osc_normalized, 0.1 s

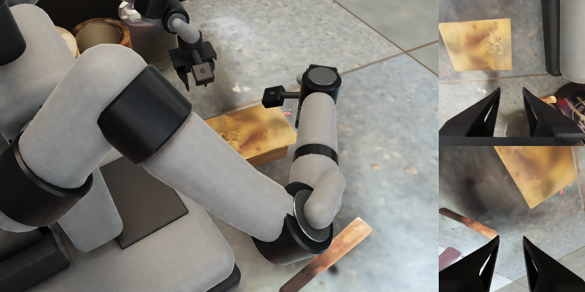R 480 -85 229, 8 2 -100, 74 67 7, 41. L 340 179 227, -2 -13 -99, -97 25 -2, 41. Camera -3 -469 947, 32 51 -80, 84 -54 -1

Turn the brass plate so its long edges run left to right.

[-0.002, 0.018, -0.043, 0.002, 0.008, -0.022, 0.06, -0.023, -0.008, -0.040, -0.010, 0.022, 0.029, 0.06]
